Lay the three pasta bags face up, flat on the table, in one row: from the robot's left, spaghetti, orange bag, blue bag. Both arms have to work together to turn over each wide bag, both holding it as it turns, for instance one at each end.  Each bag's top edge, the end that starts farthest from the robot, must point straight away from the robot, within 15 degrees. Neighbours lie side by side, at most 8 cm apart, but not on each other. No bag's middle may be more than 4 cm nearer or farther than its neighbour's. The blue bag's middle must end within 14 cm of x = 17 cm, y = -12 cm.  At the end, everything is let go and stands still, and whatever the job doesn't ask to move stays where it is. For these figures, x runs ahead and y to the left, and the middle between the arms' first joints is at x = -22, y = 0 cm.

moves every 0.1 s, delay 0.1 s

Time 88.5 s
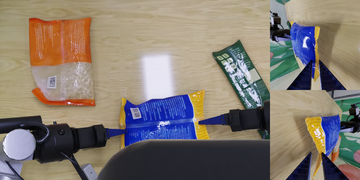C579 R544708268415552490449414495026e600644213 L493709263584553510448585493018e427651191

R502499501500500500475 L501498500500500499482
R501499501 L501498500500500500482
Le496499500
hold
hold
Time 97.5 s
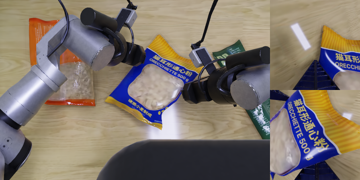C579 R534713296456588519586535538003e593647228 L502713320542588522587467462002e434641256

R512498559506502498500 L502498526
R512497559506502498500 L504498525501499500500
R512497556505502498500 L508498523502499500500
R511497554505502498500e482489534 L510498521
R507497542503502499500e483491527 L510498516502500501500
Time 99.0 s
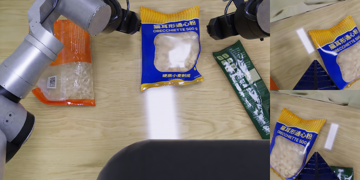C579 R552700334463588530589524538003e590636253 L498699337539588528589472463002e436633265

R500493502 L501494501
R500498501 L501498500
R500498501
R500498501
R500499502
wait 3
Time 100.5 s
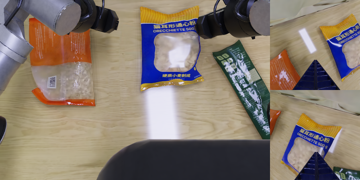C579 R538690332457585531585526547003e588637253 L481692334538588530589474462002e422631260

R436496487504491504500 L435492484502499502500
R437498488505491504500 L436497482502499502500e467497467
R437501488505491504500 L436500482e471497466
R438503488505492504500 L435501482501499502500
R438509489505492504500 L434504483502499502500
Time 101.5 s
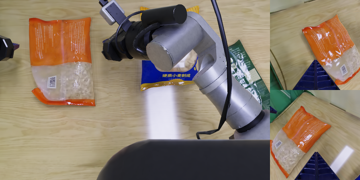C579 R476696324437571531564525573003e562644254 L420695320533587536591482462002e394625233

R492508499 L490510495
R497503498 L497505498e503506498
Le503505499
L500502499
L499502499
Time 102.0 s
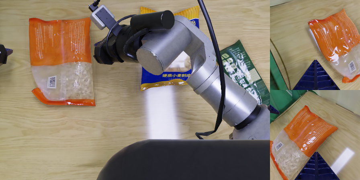C579 R472698323436571530562524575003e561643256 L415698318532587536591482463002e394626230

L499502499
hold
hold
hold
hold
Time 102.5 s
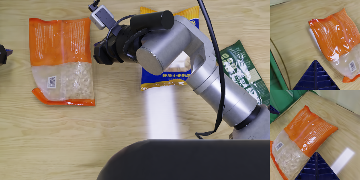C579 R472698323436571530562524575003e560643256 L415698318532588536591482463002e394626230

hold
hold
hold
R500507500499501500500 L502506499
R500513499498501500500 L503512499
R502525498496501500500 L507525498
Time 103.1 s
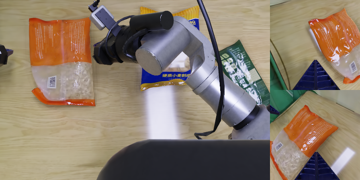C579 R472700323436571530562525574003e560643256 L415700318532587537591482463002e395627230

R502534497495502500500e497496505 L508533498
R501530498496502499500e497494507 L510529497499501499500
R501522500 L509521499
R492510499 L513510502
R486504498 L517503502
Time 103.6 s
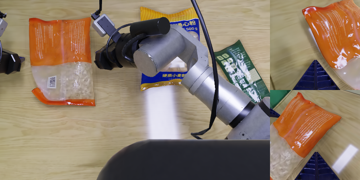C579 R471712322437573527564528572003e557641258 L419713317533588536591481462002e399633231

R487500499499501500500e493492508 L517499501
R492500498e498492509 L515499497
R499500494498500499500 L518499483498501497500
R503499490496502500500 L521499471497502495500
R505499485494503500500 L525498459496502494500
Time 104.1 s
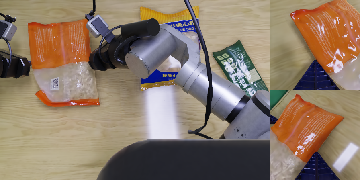C579 R468713321438574527566530569002e556639260 L425713313533588534591480463001e399634227

R506499482494503499500e514500501 L528497453495502494500
R506500480494502499500e515499502 L532497450494503494500e499502468
R505500478495501499500 L533496452494503494500e501503469
R505501477495502499500 L534496454494503494500
R505502475496501499500 L535496454494503495500
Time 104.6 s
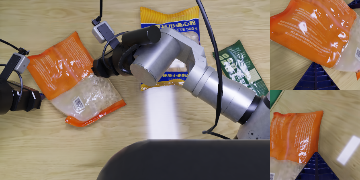C579 R472712313441577523570535562002e562640259 L437714287542588523587469462001e397634212

R504502473496500500500 L537497455494502493500
R504502472496500500500 L539497455494503491500
R504502471496500500500e513503495 L540497457495503488500
R503502469496500500500e513503495 L541497458496503486500
R503502467495499500500 L540497461496502487500
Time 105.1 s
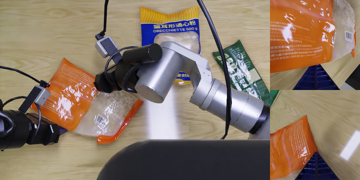C579 R474712302442579520572538558002e568642256 L454713263555583511579452463002e398633200

R503503466495499500500 L539497463495502488500
R503503471494499500500 L532497472496502490500e512506485
R502503474494498500500 L525497480497501493500e511506489
R502503484495498500500 L514497489499500497500
R502503492497499500500 L507497493
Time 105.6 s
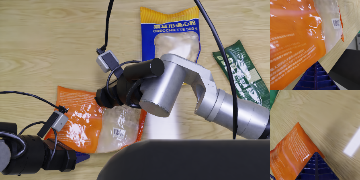C579 R474711291441579514570543557002e572644253 L469713247568574502570437465002e402635191

R503498503 L502491493
R504492510 L500486489
R504476513 L498473489
R503463513 L498462490
R500465509 L499466493
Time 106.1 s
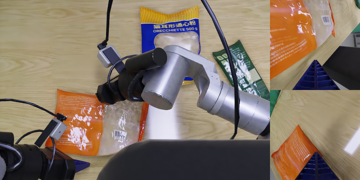C579 R476705292441580511570544556002e572642256 L469705242568573503569437466002e401630186

R501474507 L499475495
R501488503 L500487497
R500495502 L500496499
hold
hold
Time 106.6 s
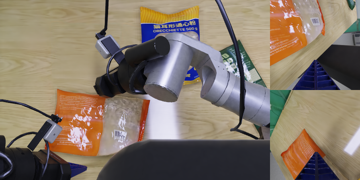C579 R476697294441580512570544556002e574639259 L469697240568573503569437465002e398625183

hold
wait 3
R503499499495506501540 L498497502496497499500
R505497497491511503540 L497495504492492498500
R510494493482521506540 L491493509483483497540
R513491490475530508530 L488491511476476496540
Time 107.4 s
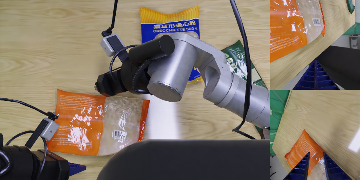C579 R477695294439579511575552542040e575640256 L468695241570572502570432479009e398625184

R516489489471534508517 L485490515472473496540
R516488487469535509506 L485490514469471495528
R517489488468535509500e510518462 L483491516468470496515
R517491487467535509500e506518459 L483492516468470496505
R516493486467535510500 L483495517468472496500
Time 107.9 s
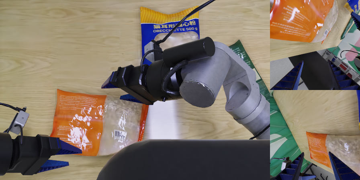C579 R485690287433574509565564460063e581647241 L462689247574567500557437553062e395625190

R517495486466534509500 L483498516467472496500e498505513
R518498485465533509500 L483499517466472496500e498505513
R518499486465532509500 L484499518466472496500
R519501485464532508500 L482501517465473497500
R519500486463532508500 L483502515465473497500
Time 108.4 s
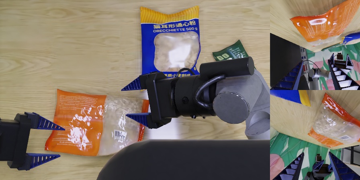C579 R494688280426567508511524404063e583653221 L454687256578562498513487598063e393626197

R519499486463531508500 L483502516465474497500
R519500486462530508500 L483501516464474496500
R518501486462529508500 L484502516464475497500
R519502486461529507500 L484504515464475497500
R517506488461528507500 L486508514463476497500e500504518
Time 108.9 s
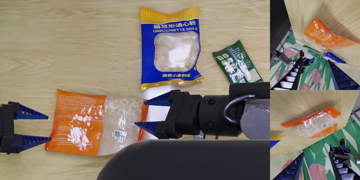C579 R504688272420560507459454421063e580654203 L446688264582557497467551579063e391624206

R515510489461527507500e501495479 L486512512462476498500e502507519
R513516490461525507500e504495484 L490516512465478498500
R513521490463523506500 L491519510467479497500
R509525493473517504500 L494524507475485498500
R506527495482511503500 L495528504484490499500
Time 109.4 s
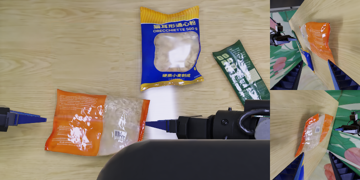C579 R510695267415553506447416490063e579652195 L441695270585553495448584516063e392627215

R502522498491506502500e508498502 L499523502492495499500
R500517499497502501500e512497504 L500518500497499500500
R500510498 L500509501
R499503500 L500503500
hold
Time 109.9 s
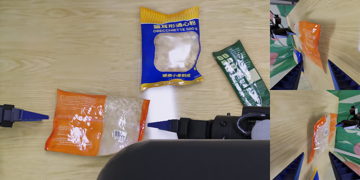C579 R511704266414551506449414504063e580652195 L440703271585552494448585504063e396632221

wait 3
R496503499 L504504500
R493507499 L507508500
R488509499 L512511501500501499500
R484510499501501500500e499501501 L516511501
R480506499e501500502 L520507500
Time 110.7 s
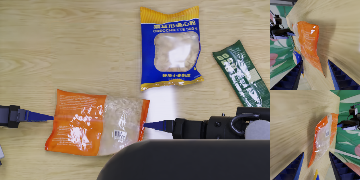C579 R508707267414551507449414504063e579652195 L443707271585552493449586504063e397633222

R479502498 L521502499
R485500500500499500460 L515500498500500500460
R491498501500500500460 L508500499500500500460
R498499501500500500460e509498504 L503499500500500499460
R498497500500500501467e512497504 L501498500500501499468
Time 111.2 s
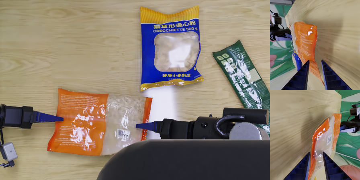C579 R502709267415552507448415504030e578653196 L449708271585552494448585504029e398635220

R498497499500499501473 L501498500500501499474
R499497499500499501476 L500498501501500499476
R499497499500500501476 L500499501501500499477
R500498499500500501477 L500499500500500499477
R500498500
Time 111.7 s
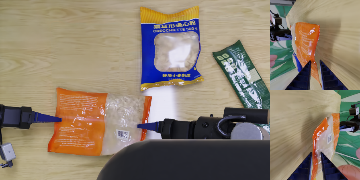C579 R502708266415552507448414504023e582652197 L448708271585552493449586504023e398635220

Re505499502 L501499502
L501499502
R498499500 L501499502
R498499499
R498499499
